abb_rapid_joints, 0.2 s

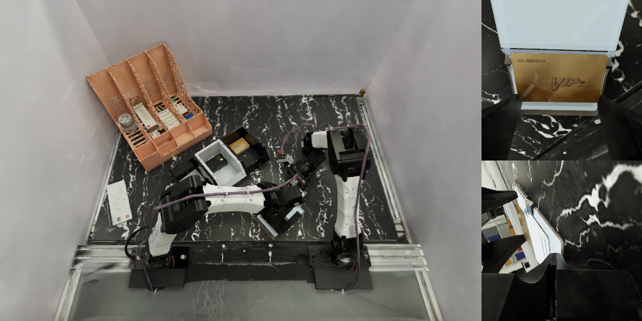R joints 7 132 78 -75 -50 -48, 227 -162 12, -50 71 -51, 31 -40 -86, 0. L joints -73 116 81 -38 -7 -23, 124 -86 26, 20 -23 -95, -74 -67 0, 85. Camera -182 10 962, 51 1 -86, 0 -100 -2
T_ROB_R: MoveAbsJ [7.1,132.0,77.8,-74.6,-49.8,-47.6], vmax, fine, tool0;
T_ROB_R: g_MoveTo 0.0;
T_ROB_L: MoveAbsJ [-73.2,115.6,80.9,-38.4,-7.3,-23.1], vmax, fine, tool0;
T_ROB_L: g_MoveTo 84.5;

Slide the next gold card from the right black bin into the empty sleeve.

T_ROB_R: MoveAbsJ [7.1,132.0,77.6,-73.1,-49.3,-48.0], vmax, fine, tool0;
T_ROB_L: MoveAbsJ [-73.1,116.0,81.6,-38.8,-7.6,-22.8], vmax, fine, tool0;
T_ROB_L: g_MoveTo 79.6;
